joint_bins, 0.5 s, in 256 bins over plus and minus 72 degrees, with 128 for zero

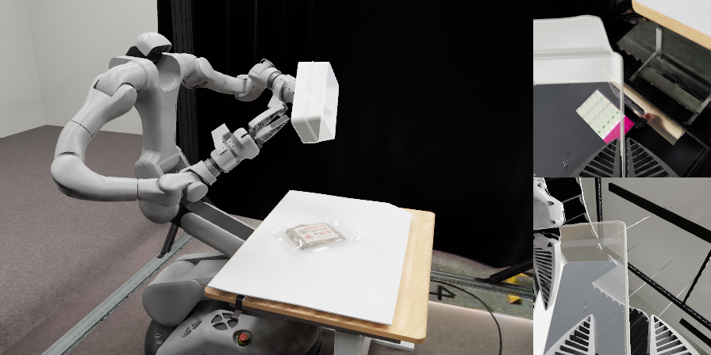R joints -105 -52 -11 -123 -23 24 -33, 475 -103 435, 66 50 56, -6 -71 70, 49. L joints 59 68 22 -145 53 0 -48, 581 48 415, 83 -48 -27, 19 71 -68, 4. Camera 896 -1407 737, -32 88 -34, 94 34 0

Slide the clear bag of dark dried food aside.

124 119 128 128 151 129 145 126 153 131 120 139 162 129 167 0
